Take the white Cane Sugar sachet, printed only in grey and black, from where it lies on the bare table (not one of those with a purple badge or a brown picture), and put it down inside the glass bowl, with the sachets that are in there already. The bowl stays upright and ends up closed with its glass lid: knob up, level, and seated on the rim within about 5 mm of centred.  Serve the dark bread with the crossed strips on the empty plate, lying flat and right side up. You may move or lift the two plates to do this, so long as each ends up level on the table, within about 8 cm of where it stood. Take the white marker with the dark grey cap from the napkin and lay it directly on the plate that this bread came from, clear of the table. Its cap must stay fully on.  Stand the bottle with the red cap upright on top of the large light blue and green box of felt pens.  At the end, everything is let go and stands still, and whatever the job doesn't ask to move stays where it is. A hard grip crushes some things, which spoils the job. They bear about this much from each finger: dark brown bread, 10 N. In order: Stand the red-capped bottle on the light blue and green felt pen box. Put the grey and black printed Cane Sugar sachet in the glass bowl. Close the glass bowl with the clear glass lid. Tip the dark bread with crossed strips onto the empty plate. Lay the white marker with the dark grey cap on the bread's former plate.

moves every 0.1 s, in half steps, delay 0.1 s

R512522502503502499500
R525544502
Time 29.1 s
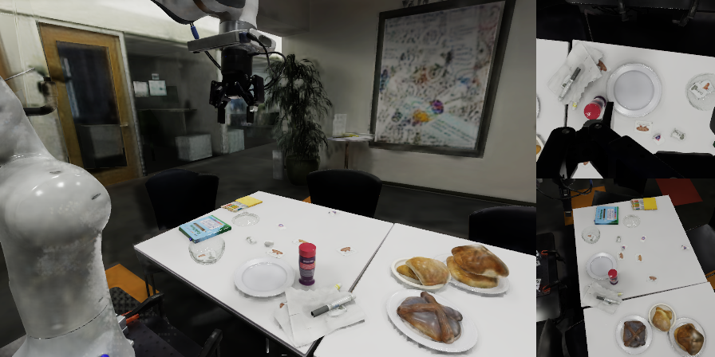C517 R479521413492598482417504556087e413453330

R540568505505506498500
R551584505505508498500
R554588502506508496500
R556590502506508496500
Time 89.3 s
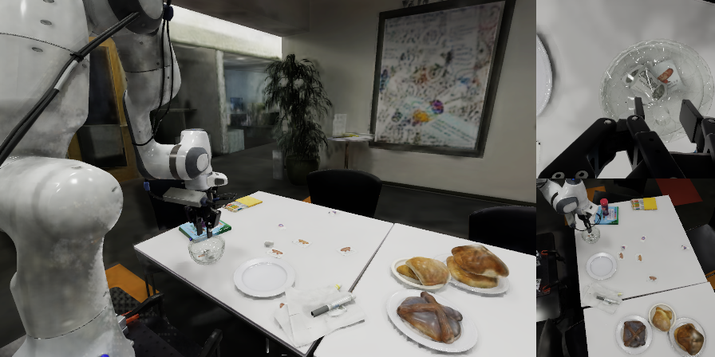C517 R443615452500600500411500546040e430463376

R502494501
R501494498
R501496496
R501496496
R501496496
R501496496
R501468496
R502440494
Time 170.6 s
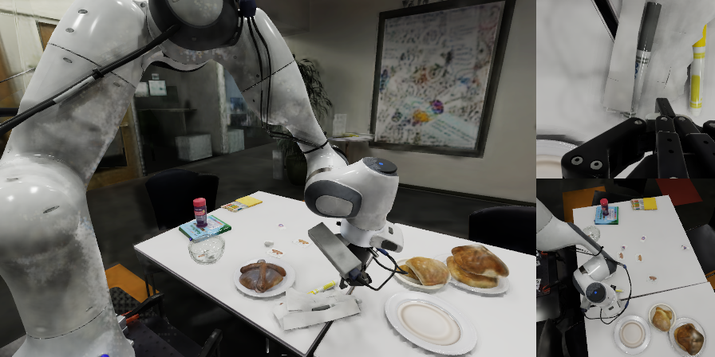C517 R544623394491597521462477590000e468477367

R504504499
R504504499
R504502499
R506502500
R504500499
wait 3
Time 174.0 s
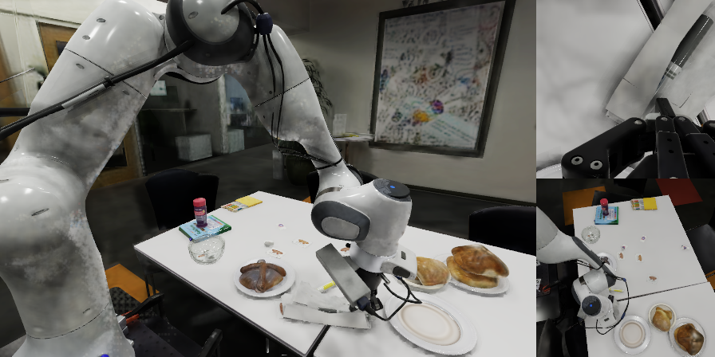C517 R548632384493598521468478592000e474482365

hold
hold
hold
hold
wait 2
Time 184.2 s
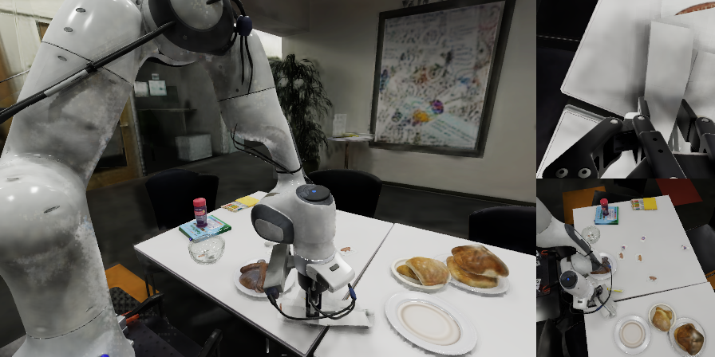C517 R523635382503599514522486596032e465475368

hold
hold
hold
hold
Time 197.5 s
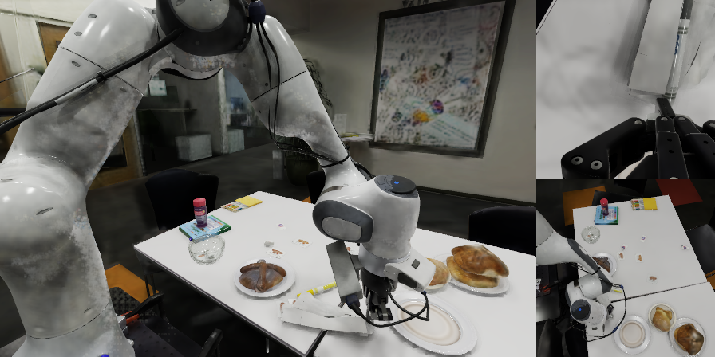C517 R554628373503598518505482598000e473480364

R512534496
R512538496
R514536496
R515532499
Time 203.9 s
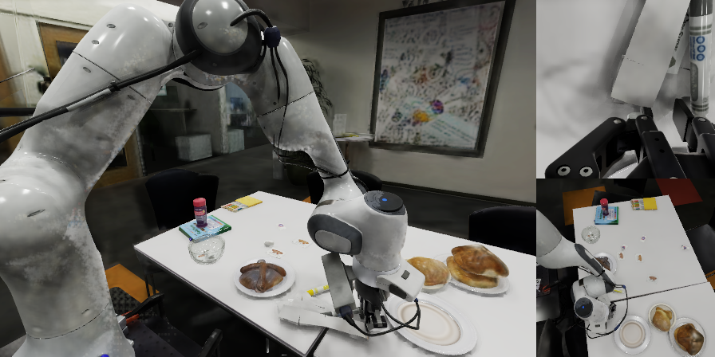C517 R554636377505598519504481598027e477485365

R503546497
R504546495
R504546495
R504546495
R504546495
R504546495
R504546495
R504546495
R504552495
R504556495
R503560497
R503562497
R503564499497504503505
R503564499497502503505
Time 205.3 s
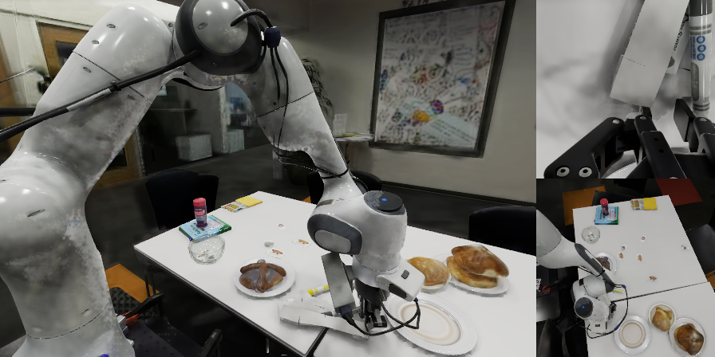C517 R554636378506598519504481598030e477485365

R503566499497502503506
R501566496496502505500
R501568498496502505505
R501568498496502505500
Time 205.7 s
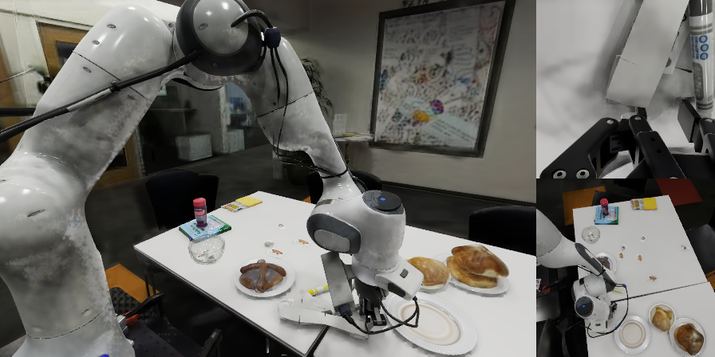C517 R554636379506598519504480598037e477485366

R501570498496502505506
R501570496494502504500
R501572498494502504506
R501572496494502504500
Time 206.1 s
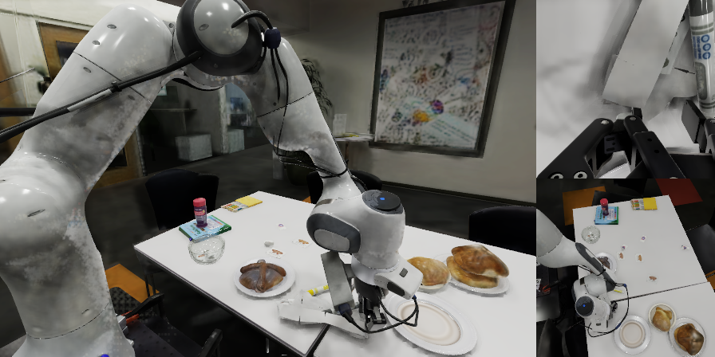C517 R554636379506598520504480598043e477485366

R501574498494502504505
R501574498494504504500
R501576498494504504506
R499576497494504504500
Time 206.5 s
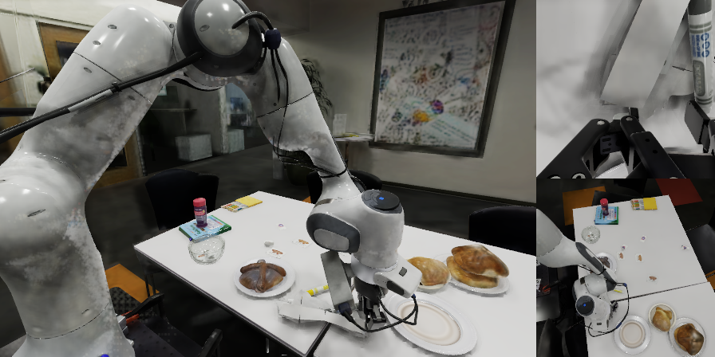C517 R554636380506598520503480598049e477485366

R501578498494504506506
R499578497494504506500
R500500500500500500500
R500500500
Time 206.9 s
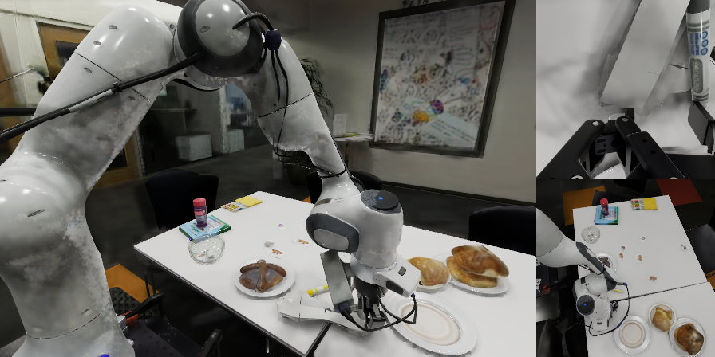C517 R555636381507598520503480598055e477485366

hold
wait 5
R501490498
R505478498
R507458498
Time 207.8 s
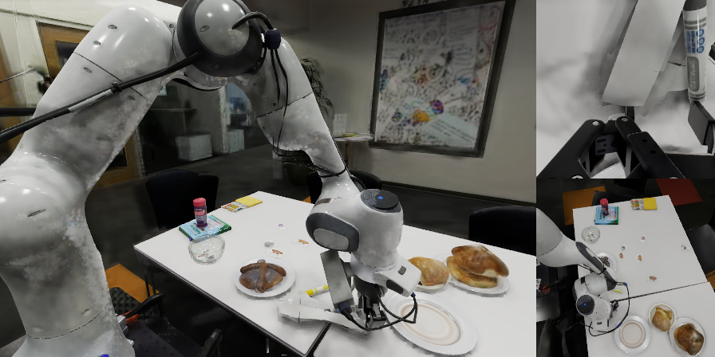C517 R555636381507598520503480598055e476485366

R506440496
R494430498497494503460
R478426501496488507460
R454442504491476508460
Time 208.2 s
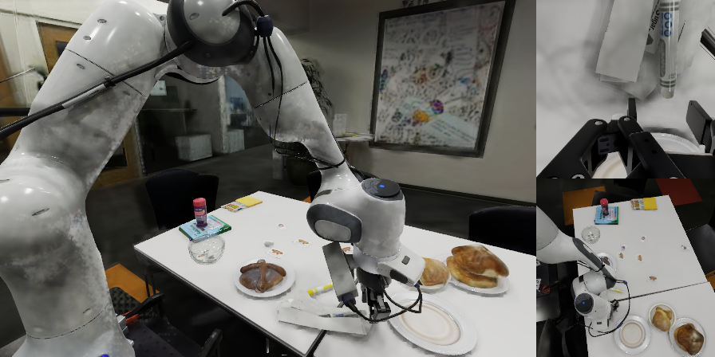C517 R556629380509598519501481598046e473481366

R435458503489466509460
R442476502490472509469
R443486500489472509480
R451490496489472509490
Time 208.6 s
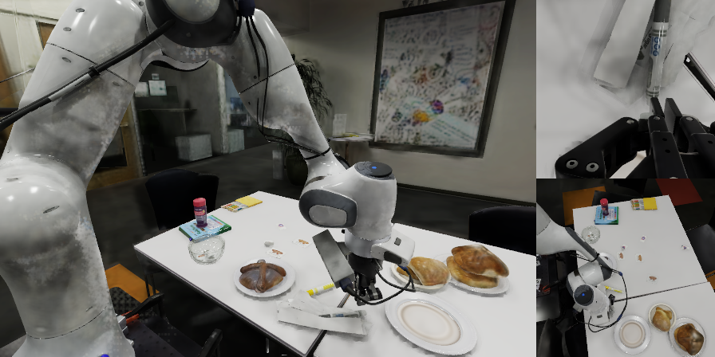C517 R550624382505599516487485598005e468476366

R453490495489472507500
R463488496491476508500
R468488495494478506500
R475486494494482506500
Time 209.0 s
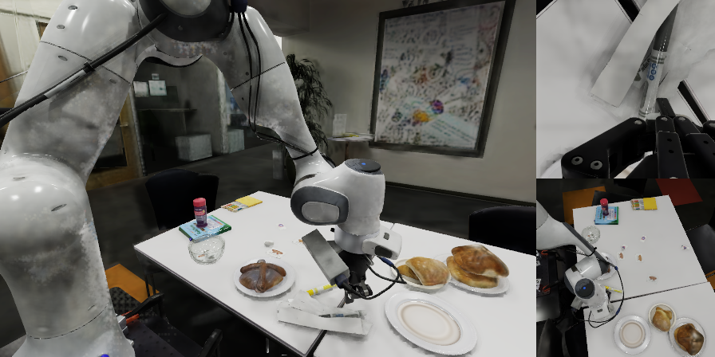C517 R544624382501599511475490596000e465474367

R477488494494482506500
R477488494494484506500
R479488495494484504500
R479488495494484504500
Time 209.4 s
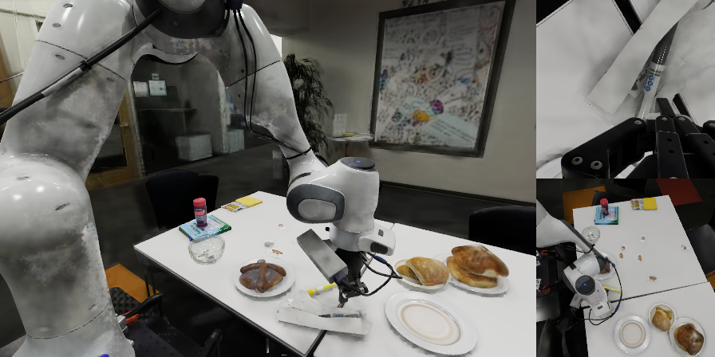C517 R540623382500600509468492594000e463473367

R485488495496488505500
R494488494496492505500
R498488493497496503500
R500490494
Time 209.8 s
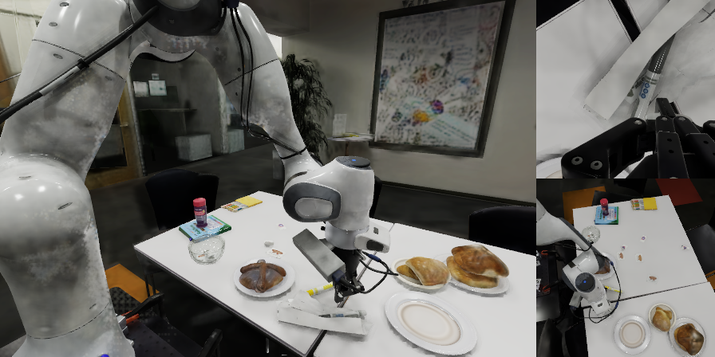C517 R538623382499600507464493593000e462472367

R500490494
R500490494
R499490496
R501492498
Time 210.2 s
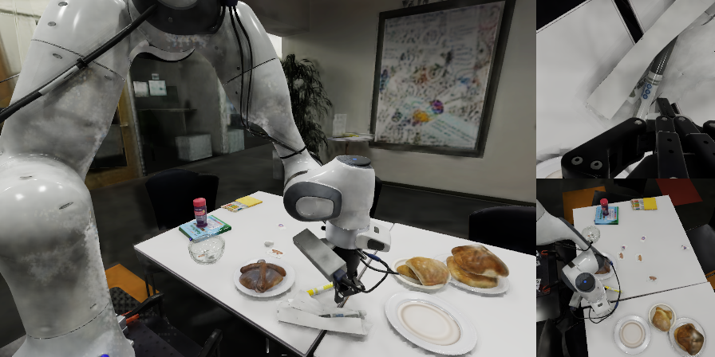C517 R538622382498600506462493592000e462472367

R502496501
hold
R501502503
R501504503
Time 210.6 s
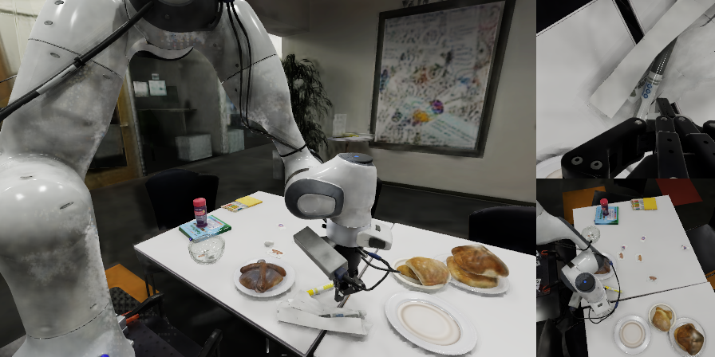C517 R538621381497600506462493592000e461471366

R502504501
R504504501
R504504499
R504504499
R504504499
R504504499
R504504499
R503504499
R503504499
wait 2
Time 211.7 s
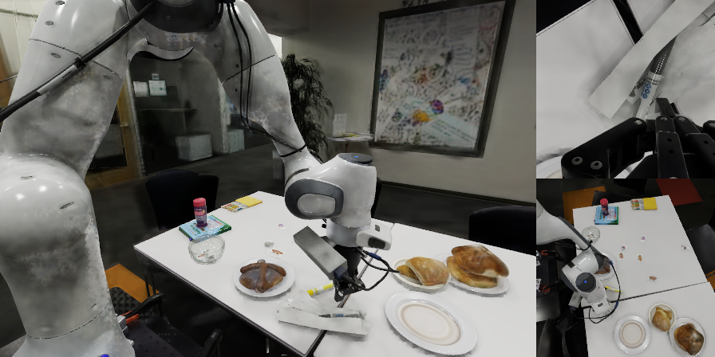C517 R538622382497600506463493593000e461471367

hold
hold
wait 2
R506506494502514501500
R512514489503530499500
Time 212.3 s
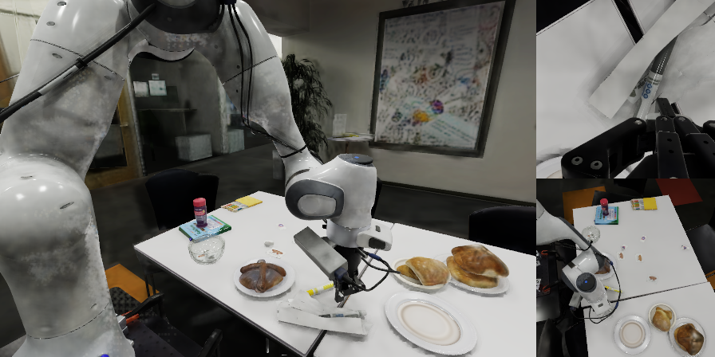C517 R538622382497600506463493593000e462472367

R511514491503528499500
R513518492503530499500
R515520494503530497500
R515520494502532494500
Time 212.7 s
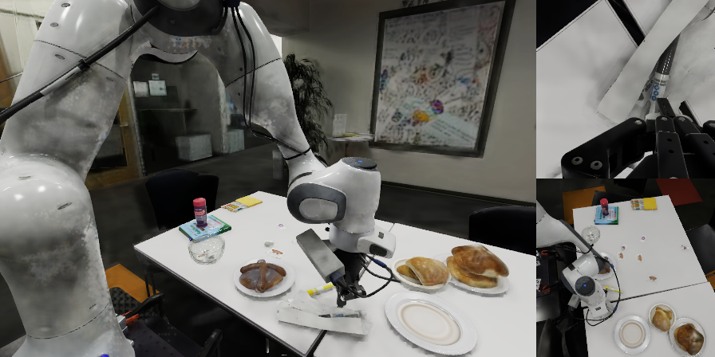C517 R539624380497600507476493597000e463473367

R515516494502526494500
R514516496502526494500
R514514496501526496500
R515516494502528494500
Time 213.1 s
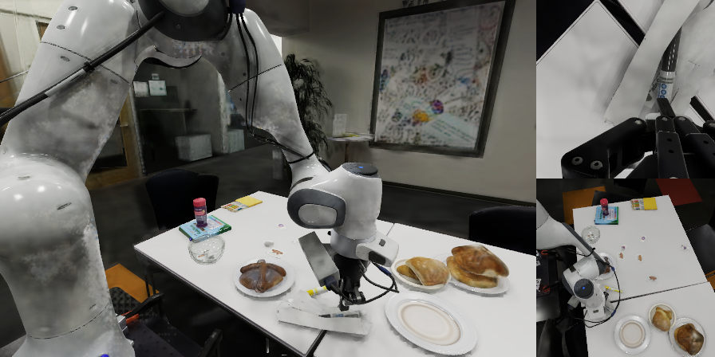C517 R540626378498600508488492599000e465474368

R514514496501524496500
R511510498501516496500
R508506501501510496500
R508504503501506496500
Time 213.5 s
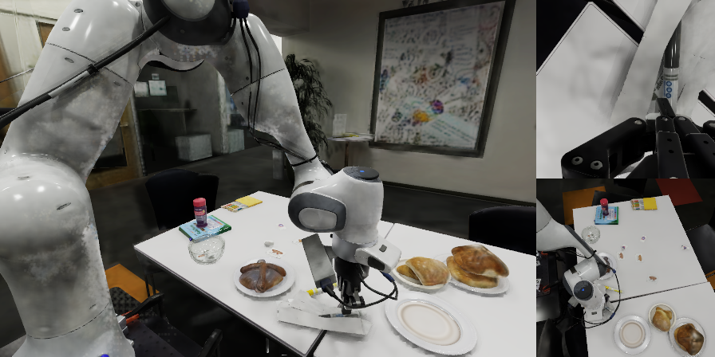C517 R541627377499600508498492600000e466476368

R506502502501506496500
R506502502501504496500
R504502501
hold
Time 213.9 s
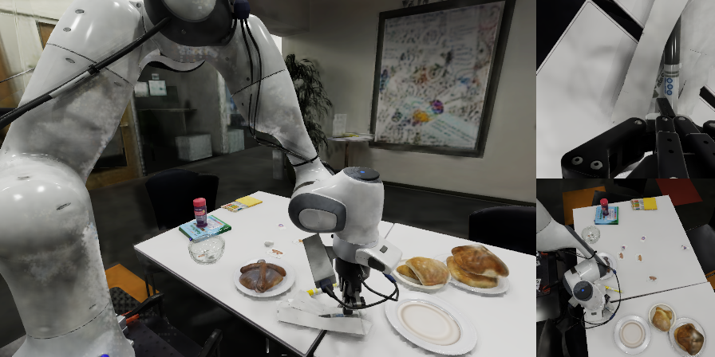C517 R542627377500600508500492600000e466476369

hold
hold
hold
hold
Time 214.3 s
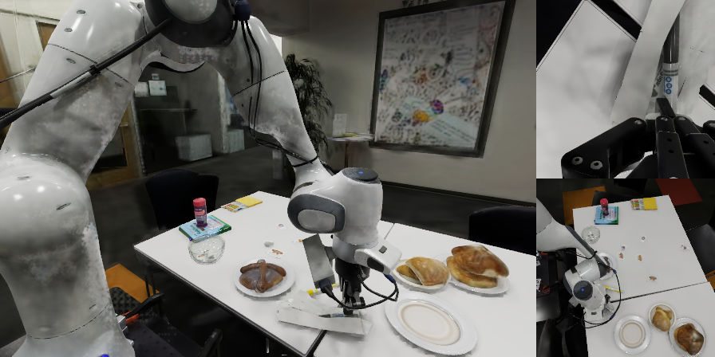C517 R542628378501600508500492600000e466476369

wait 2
R498508499
R501516498
R501524498503500499500
R503528499
R505530498
R507530498
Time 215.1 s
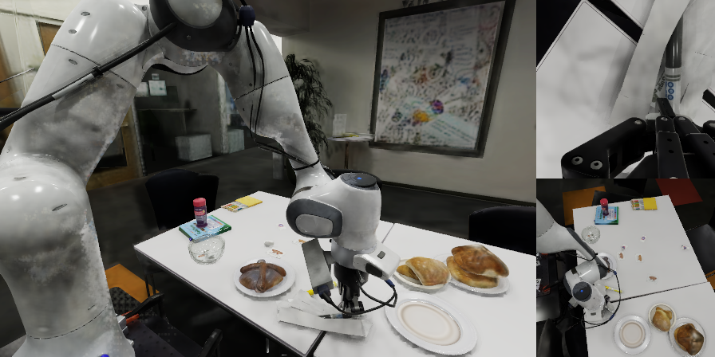C517 R542631377501600509501491600000e468477369

R508528501
R508528501502498501500
R508526503
R508526503
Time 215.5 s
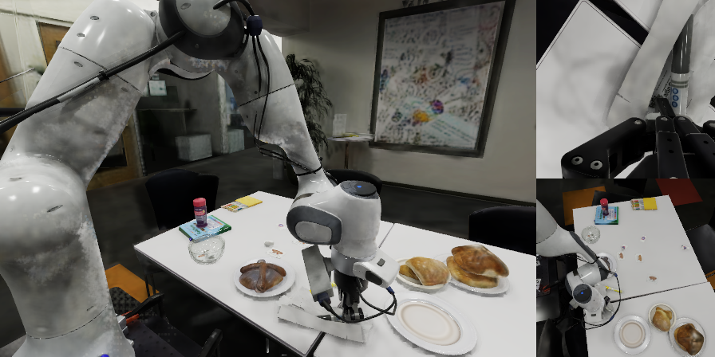C517 R542634377501600510501490600000e470480369

R506528502
R504530501
R502536501
R502542501
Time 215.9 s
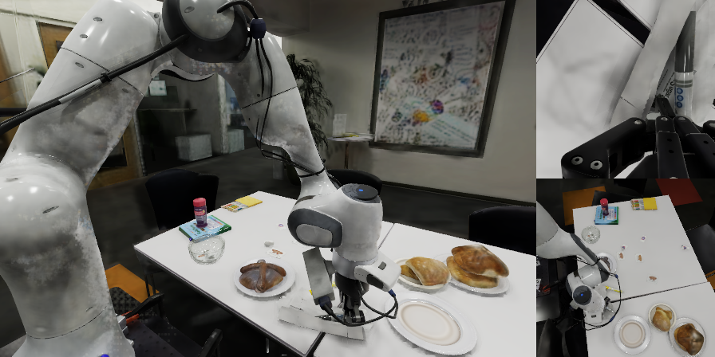C517 R542635377502599511501489599000e471480368

R501540503
R501540504
R500540506497498501514
R498542506497498501505
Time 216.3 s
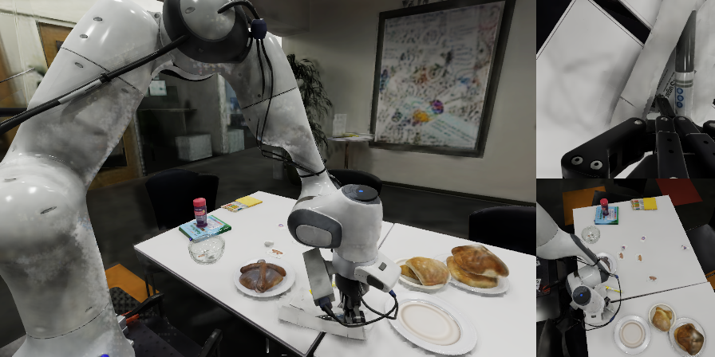C517 R543635377502599512501488599001e472481368

R498542506497498503505
R494546498495498502500
R492544499494498504505
R492546497494498504500
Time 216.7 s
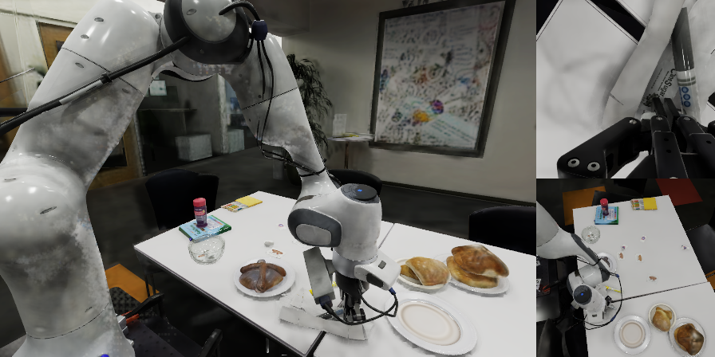C517 R543635379503599512500488599007e472481368

R492546499494498504505
R492548497494500504500
R492548499494500504505
R491550497494500504500
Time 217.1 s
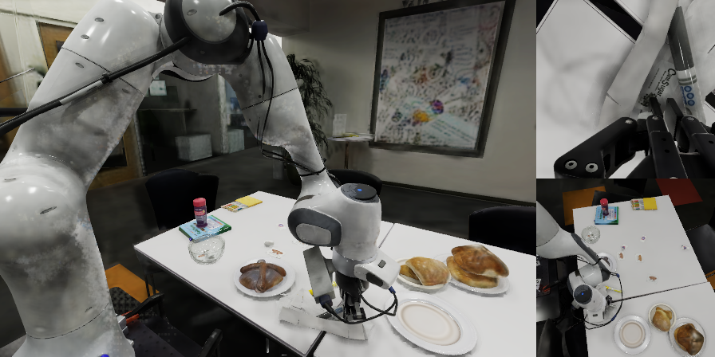C517 R544635380503599513500487599012e472481368

R490550499494500504500
R491552497494500504500
R490552499494500504505
R489554501494500504505
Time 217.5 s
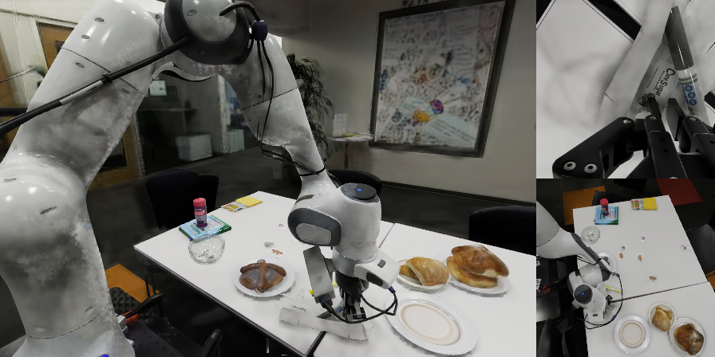C517 R544635380503599513500487599015e472481368

R489554501494500504506
R488556498494500504500
R488556498494500504505
R488558498494500506500
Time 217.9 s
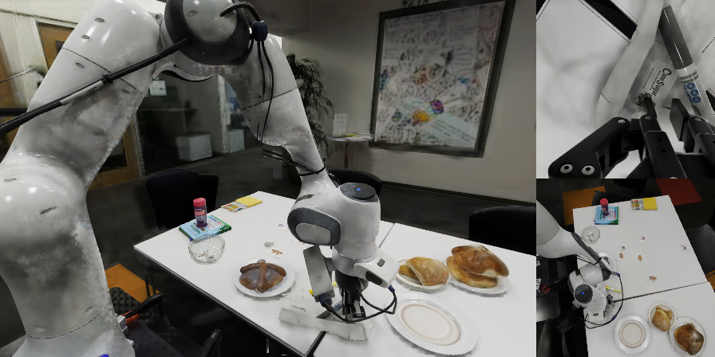C517 R544635381504599513500487599022e472481368

R488558498494498506500
R487558494494500506500
R487558494494500506500
R487558494494500506500
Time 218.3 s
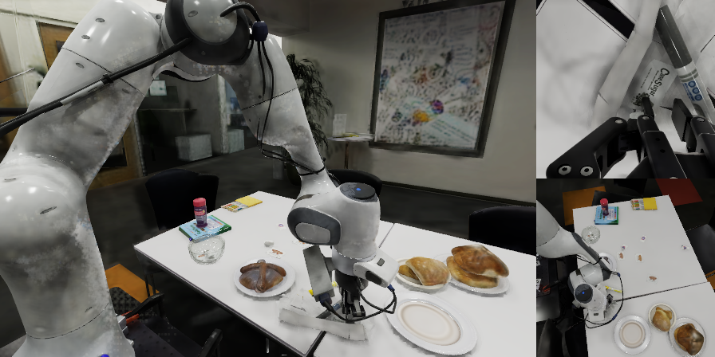C517 R544635381504599513500487599025e472481368

R487558494494500506500
R487558494494500506500
R487558494494500506500
R487558494494500506500
R489560496494500506500
R490564499494500506500
R490564499494500506504
R489564501494500506500
R489566501494500506507
R488566498492500506500
R489568501492500506506
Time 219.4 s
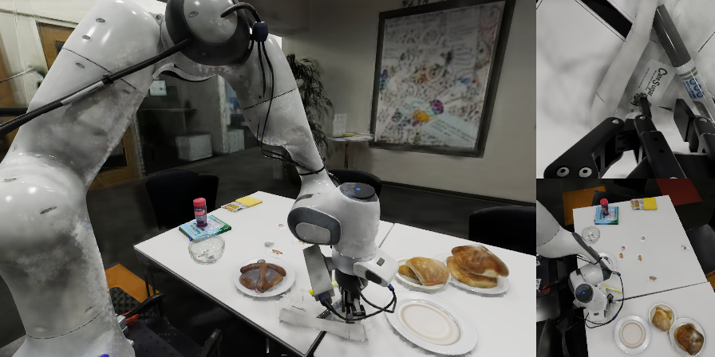C517 R544635382504599514500486599031e472481368

R488568498492500506500
R487568500492500506505
R486570497492500506500
R485570499492500506506
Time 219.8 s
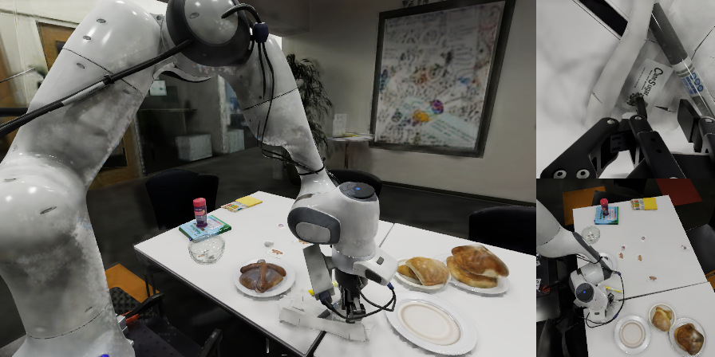C517 R544635383504599514499486599037e472481369

R486570497492500506500
R485572499491502508506
R484572497491502508500
R484572497491502508500
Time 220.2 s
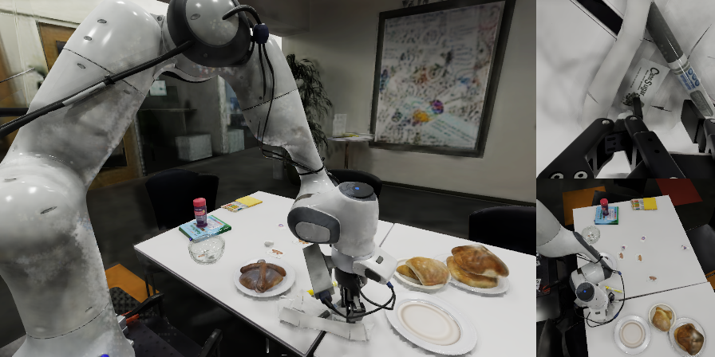C517 R545635384504599514499486599044e472481369

R484572492491500508500
R484572492491500508500
R484572492491500508500
R484572492491500508500
R482572492491500508500
R482572492491500508500
R482572492491500508500
R485556493491500508500
R489540494491500508500
R493524496491500508500
R496508499491500508500
R496498494493500508475
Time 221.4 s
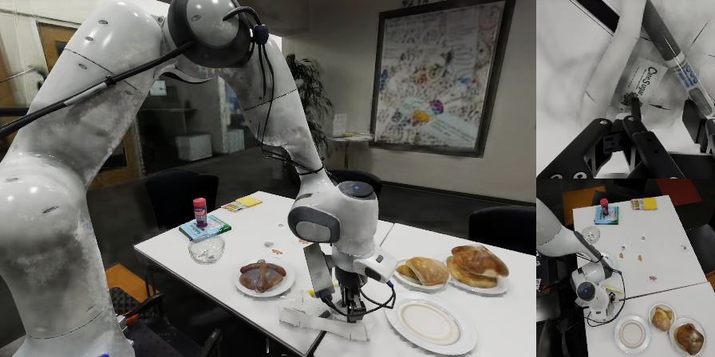C517 R545635384505599513500487599045e472482370

R494486492493500508475
R491484482496496507460
R489484475496494507469
R479486480497478508479
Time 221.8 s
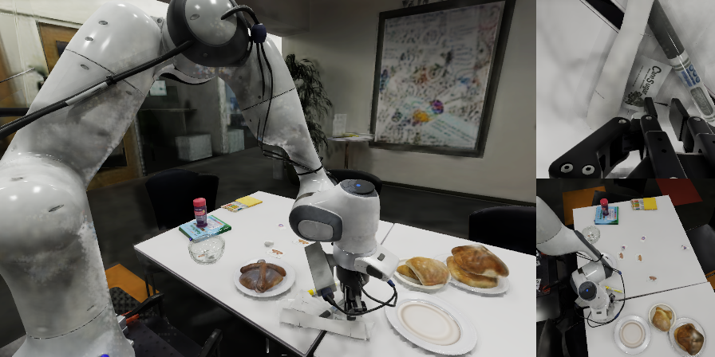C517 R546635383504599511499489599016e471482371

R470486483498464506489
R461488489500452506500
R456486492500448506500
R461484495500460506500
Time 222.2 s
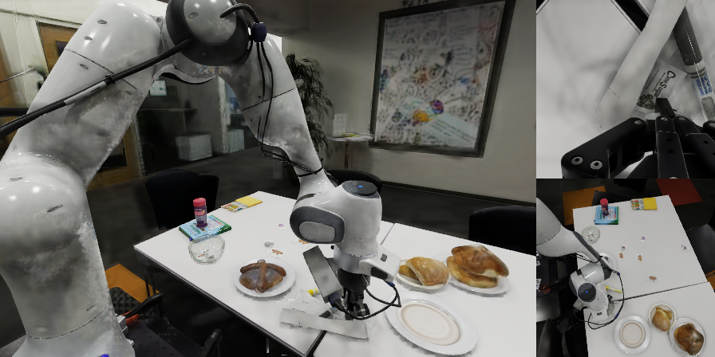C517 R544635381502599510484491598000e471481370

R463484496500462506500
R463484496502460507500
R463484496502462507500
R463484496502462507500
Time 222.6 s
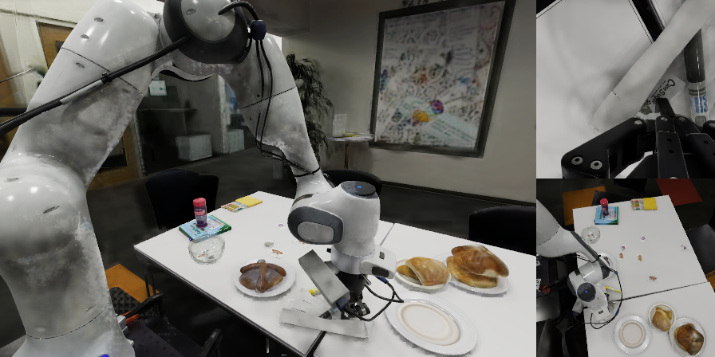C517 R542635380500600510466491594000e471481369

R461484495500460506500
R465486497500466506500
R470486496500478506500
R474486495500486506500
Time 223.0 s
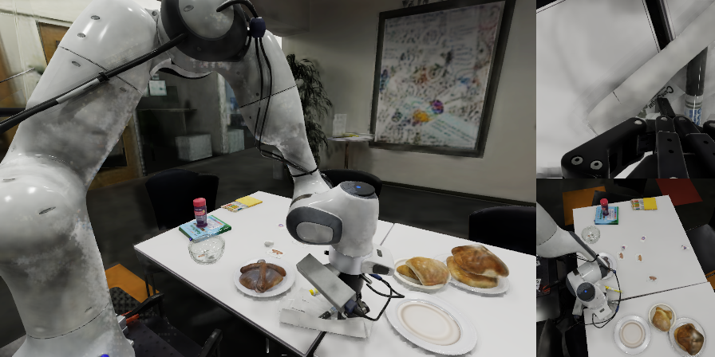C517 R540635380499600509451491587000e471480367

R478484497500492506500
R478484497500494506500
R480484497502494507500
R482486496501496504500
